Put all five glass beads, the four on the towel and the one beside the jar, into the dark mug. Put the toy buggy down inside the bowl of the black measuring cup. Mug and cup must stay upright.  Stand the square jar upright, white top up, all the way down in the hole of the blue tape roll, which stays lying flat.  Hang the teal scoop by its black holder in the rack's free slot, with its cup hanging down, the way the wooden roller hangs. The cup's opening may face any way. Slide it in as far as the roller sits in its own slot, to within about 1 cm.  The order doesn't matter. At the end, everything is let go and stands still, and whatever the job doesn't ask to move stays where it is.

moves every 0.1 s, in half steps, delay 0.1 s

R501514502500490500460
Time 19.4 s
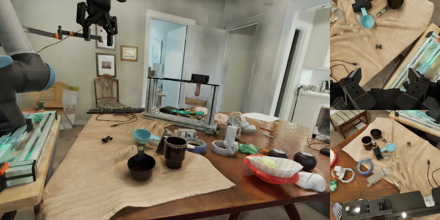C513 R441484399501600500452500412085

R502530503502480499460
R504560507502458499460
R505580511503446498474
R505594511503436498490
R503596512503436498500
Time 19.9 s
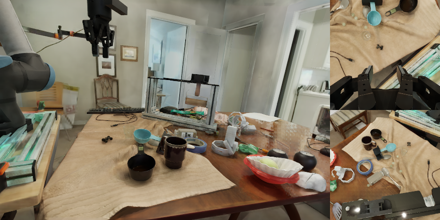C513 R443494400503600501476502403043

R505598511502436499500
R504598514502436499500
R504600514503436498500
R504602514503434498500
R503608512504434500500
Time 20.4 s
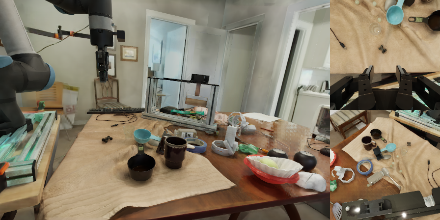C513 R444516403504600505527503404042

R503610512504434500500
R501620513504436500500
R501626513503436498500
R500630512502446499500
R499624510502454499500
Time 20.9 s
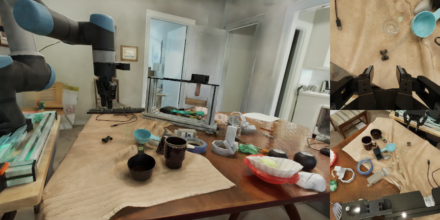C513 R446542405502600509571505429042

R497596507501474502500
R493568504501486502500
R493532504
R492516502
R494504501
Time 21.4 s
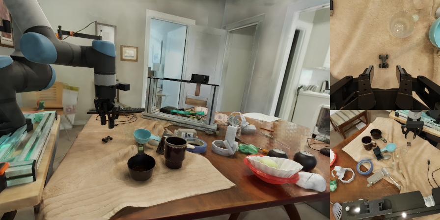C513 R447558406501600509581504442042

R494504501
R495502503
R494502501
R496502500
hold
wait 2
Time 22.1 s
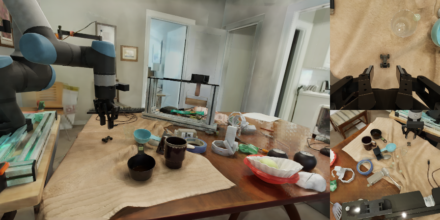C513 R446559406501600510581505442042

R499518503501500497500
R499534503
R499558505500498496500
R499570505500498496500
R499562505
R499546503
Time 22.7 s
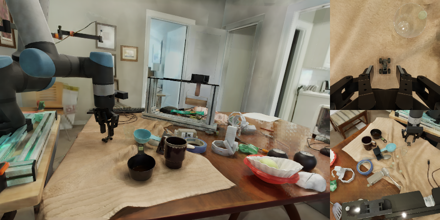C513 R446569407504599510582502442042

R501520502
R498510501
hold
hold
R500500500499500498460
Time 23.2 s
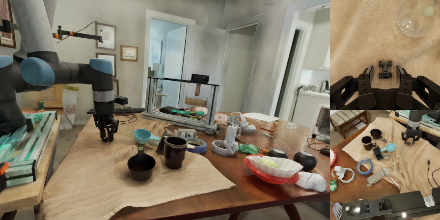C513 R446573408504599510582502443042

R500500500499500498460
R500500500500500500460
R500500500500500500475
R500500500500500500477
R502500499499500498477
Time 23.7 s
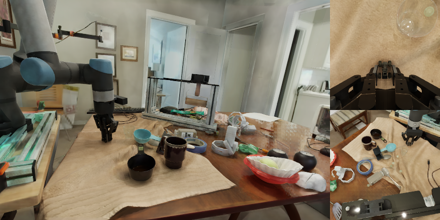C513 R446573408504599510582502443023

R500500500500500500477
hold
hold
hold
hold
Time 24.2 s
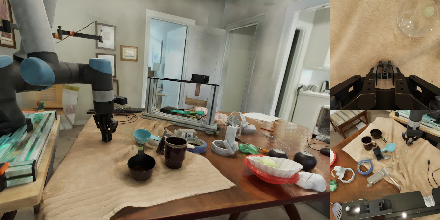C513 R446573408504599509582502443023

R506482494
R510466489
R538452458498496501490
R562450429496490500490
R587454401494486501490
R592460393494486501490
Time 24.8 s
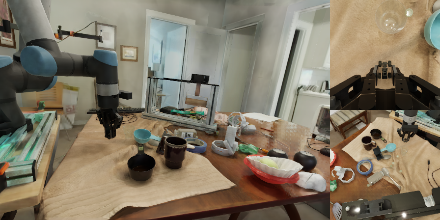C513 R453565399503600508584502446023

R596468388492486502490
R594474389492486502490
R593480387492486502490
R595484386494486501490
R587496396495486503490
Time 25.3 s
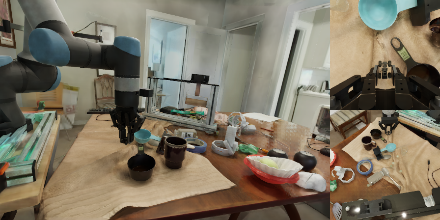C513 R475558374501600503589500455023

R578508406495488503490
R552522438497492502490
R529530464
R509524488
R503510493
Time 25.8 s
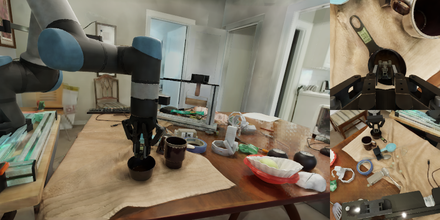C513 R488561359500600500592500461023

hold
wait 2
R501518497
R502534496500496500490
R501546497
R500544500
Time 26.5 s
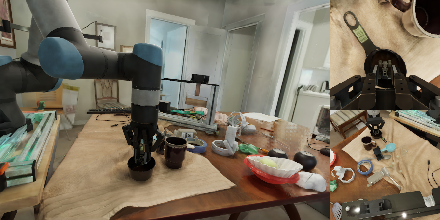C513 R489566358500600500592500462023

R498538501
R498534501
R498520501
R497510502
hold
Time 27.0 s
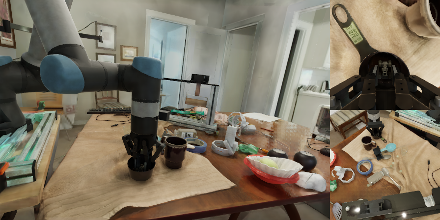C513 R489572358500600500593500462023

hold
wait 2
R500500500500500500514
R500500500500500500509
R500500500500500500509
hold
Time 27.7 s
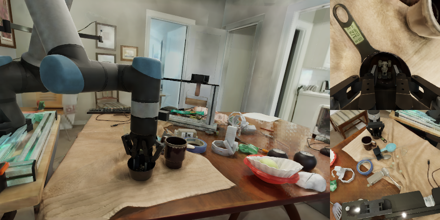C513 R488572358500600500593500462031

hold
hold
hold
R500474500
R500448500
R508400509501498502500
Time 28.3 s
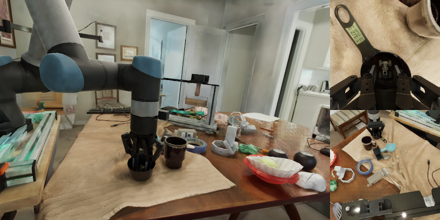C513 R488570358500600500593500462032

R515372521504496502500
R539374556512490504500
R555398583520484506500
R574442614527478509500
R580470625528476511500
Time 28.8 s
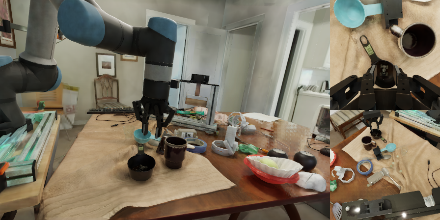C513 R495547369495599509595507470032

R576508625526476512500
R567526614525478511500
R538542575516486507500
R520546544509494504500
R502530515
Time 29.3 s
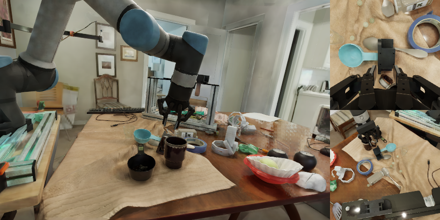C513 R509550393485596525597519487032

R502514508
hold
hold
R497518507501500502529
R496536512501500502529
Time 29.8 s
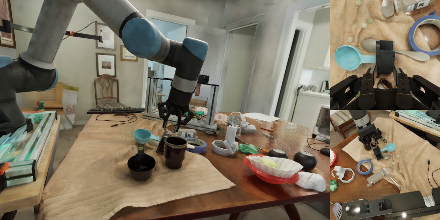C513 R509552394485595526597519487032

R491556517501500502528
R491564520499500503515
R491556517
R492544514
R494522506
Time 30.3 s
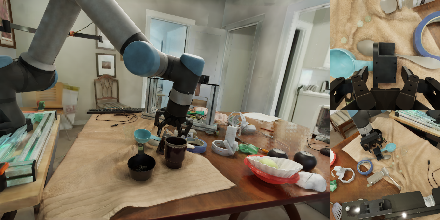C513 R508564397483595525597520488061

R496512505
hold
hold
R498502501500502500460
R498502501500502500460
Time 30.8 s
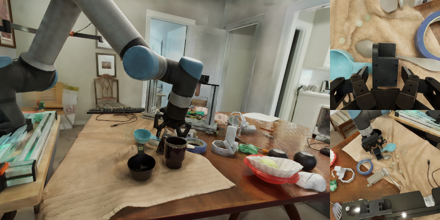C513 R507565398483595525597520488060

R500500500500500500460
R502500499500500500460
R500500500500500500460
R500500500500500500460
hold
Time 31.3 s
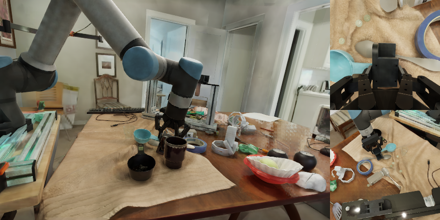C513 R507566398483595526597521487043

hold
R501476497
R504452495
R503424512506494487490
R501410529511488475490
R497408558518480456490
R494414571521476450490
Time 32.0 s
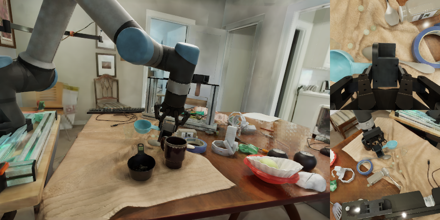C513 R507553401491595529599512492043

R491424585524474443490
R491428585524474443490
R489434586524474443490
R489436586525474445490
R489438586525474445490
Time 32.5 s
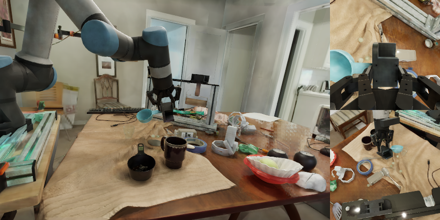C513 R505537420523585548595469510043

R487440587524474443490
R487442587522474444490
R486442588522474444490
R486444588523472446490
R483444588524472443490
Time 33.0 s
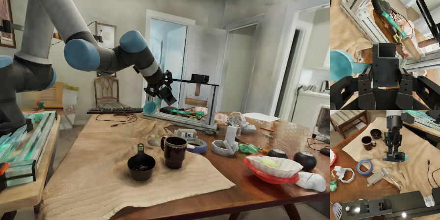C513 R502524440543558569569429516043

R484446589525474445490
R485446591525474445490
R487446594523474446490
R488446596523474446490
R492450598524476451490
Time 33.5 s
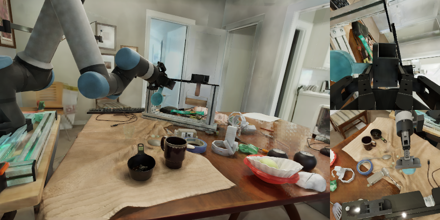C513 R499511461545522587528405510043

R495456596521478454490
R500470577515486470490
R505484558509492483490
R506494529504496495490
R504498514
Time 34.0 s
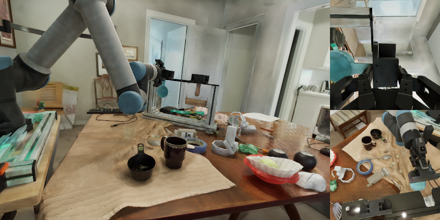C513 R499503478536500593501400500043

hold
hold
hold
R510502524497502499490
R520506549
R528506574
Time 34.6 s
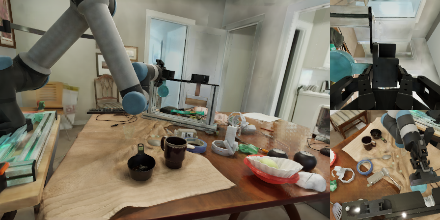C513 R500503482536500593500400500043

R532508579
R525508564
R518512545
R508508521
R503504510
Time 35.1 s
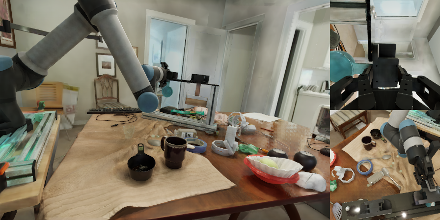C513 R505505496536500593500400500043

hold
hold
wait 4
R500502500500500500518
R500502500500500500518
R500502500500500500518
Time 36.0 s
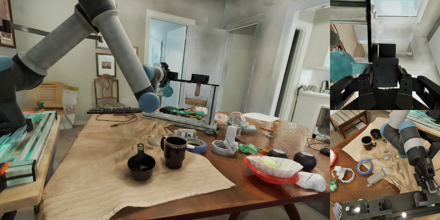C513 R505505496536500593499400500045

R500502500501500502512
hold
hold
hold
hold
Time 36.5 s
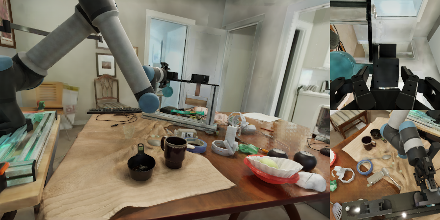C513 R505505496536500593500400500060

R492500479
R485500460
R486512438486502497500
R494522431475504494500
R507544419455506487500
R516556415446506484500
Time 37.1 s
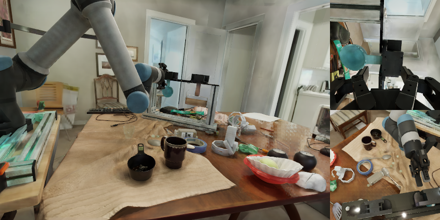C513 R504509485538509592499401511060

R522564417436506483500
R524564420436508483500
R526564423436508483500
R528566422436508483500
R528566422436508483500
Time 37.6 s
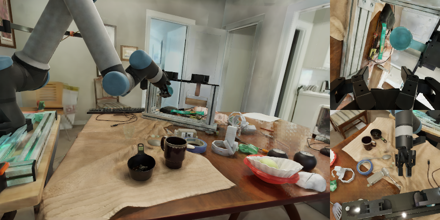C513 R510527465547550573489421561060

R526566423436508483500
R527566425437508484500
R526568428437508484500
R528572427437508484500
R528576427437506484500
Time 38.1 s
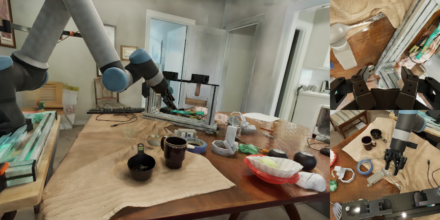C513 R515541449558571541487458590060

R531578432441506487500
R530578437445506487500
R525566459463504490500
R516552476477502493500
R508526493492500498500
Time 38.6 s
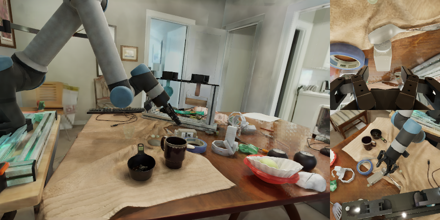C513 R522559436566575508490499599060

R503510498
hold
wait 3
R510512501
R517528501
R528548504
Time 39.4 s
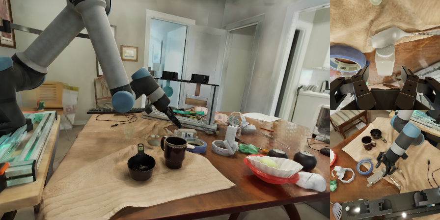C513 R523562435566575506490501599060

R533556504
R527550502
R520538502
R509518499
R504508500
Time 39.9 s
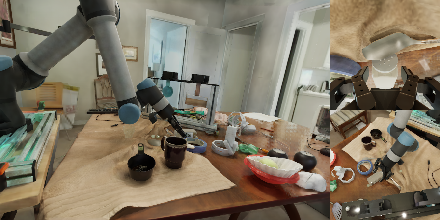C513 R529572436566575507489501599060

hold
hold
R500500500502500499460
R500500500502500499460
R500500500500500500460
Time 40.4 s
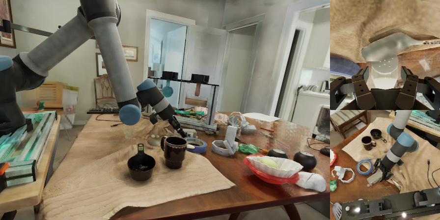C513 R529572436567574507489500599043

R499502498500500500460
R499502498500500500461
R499502498501500502461
R499502498501500502461
hold
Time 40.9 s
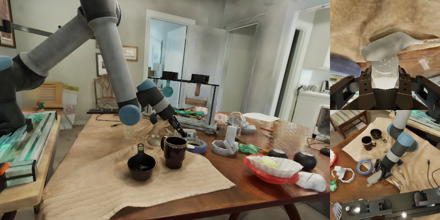C513 R529572436567574507489500599039

hold
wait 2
R499476498
R499450498
R503422489509512515490
R506414480518522529490
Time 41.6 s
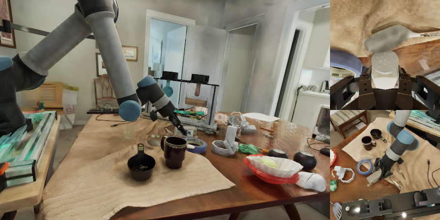C513 R529567436565575507490499599039

R510422470528532542490
R512436469530534545490
R514454468531536547490
R515460467531536547490
R515468467530536545490
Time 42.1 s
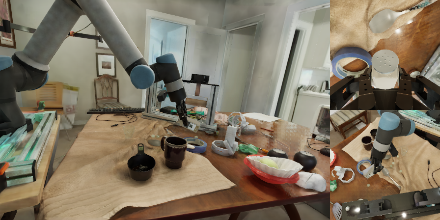C513 R530555429537592512518481596039

R516470469531536547490
R515474470531536547490
R516476469531538547490
R515482467529538548490
R515484467529536548490
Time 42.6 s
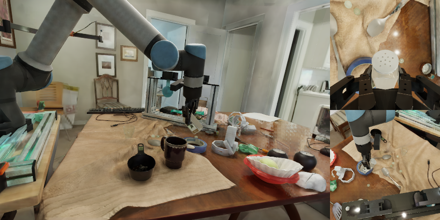C513 R532550422505596528553473580039

R514488468531536547490
R514488468531536547490
R515494470530538550490
R516494469530536550490
R515504470528534546490
